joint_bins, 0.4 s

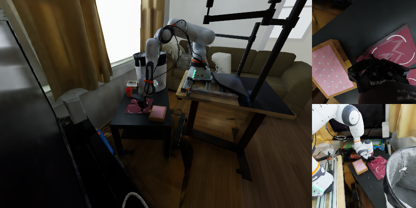R joints 29 74 9 -105 25 185 109, 430 309 24, 4 16 -99, 97 -25 0, 1. Camera -36 1172 744, 29 -78 -55, -94 -35 0

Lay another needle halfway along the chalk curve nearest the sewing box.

129 128 127 129 129 128 129 76
